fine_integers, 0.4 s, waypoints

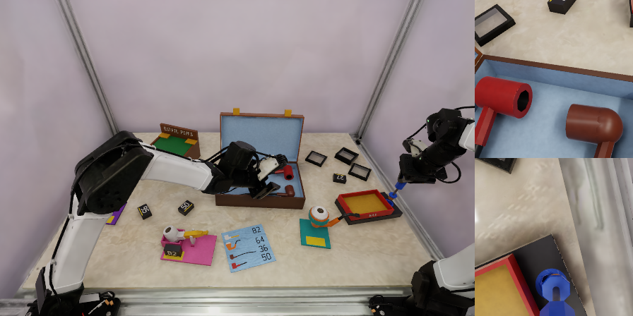R 317 -489 138, 34 -8 -94, -20 -98 1, 21. L 351 -96 99, 39 -78 -49, -92 -31 -25, 52. Camera -172 28 638, 76 -1 -65, -1 -100 1
31748,-48881,13767,30302,-2961,5456,2058,35087,-9564,9905,18492,-15426,12971,5200

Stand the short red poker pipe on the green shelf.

31515,-48657,12608,30587,-2751,5151,0,39752,-6391,9920,18068,-17059,11508,3746
